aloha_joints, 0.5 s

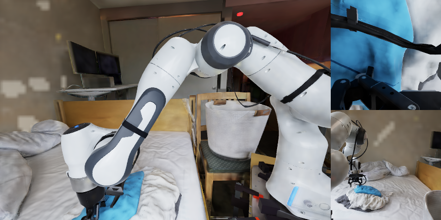R joints 27 49 12 -94 -15 139 2, 528 414 91, -3 -1 -100, -69 72 1, 89. Camera 142 568 558, 54 -81 -24, -83 -55 -4
[0.467, 0.855, 0.212, -1.637, -0.262, 2.435, 0.034, 1.00]

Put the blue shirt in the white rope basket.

[0.474, 0.865, 0.200, -1.640, -0.274, 2.479, 0.043, 0.30]
